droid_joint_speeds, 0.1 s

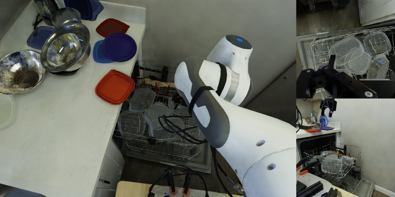R joints 1 -19 3 -141 14 113 11, 387 80 146, -17 19 -97, 23 96 15, 88. Camera 88 197 825, 45 5 -89, 11 -99 0

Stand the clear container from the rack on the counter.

[0.00, 0.32, -0.05, 0.12, 0.24, 0.23, -0.18, 0.01]
